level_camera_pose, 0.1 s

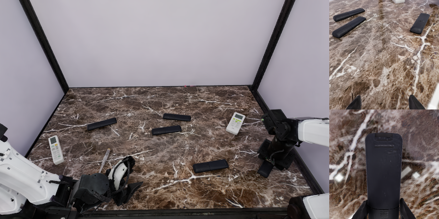R 395 624 373, 16 98 14, 73 -2 -69, 37. L -107 606 305, 67 45 59, 65 1 -76, 58. Camera 663, 0 68 74, 100 1 0
R599656343516598514573498431037 L473651326567545559565501424058

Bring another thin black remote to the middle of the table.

R587648344517598513566499425000 L473652326567545559565501424058
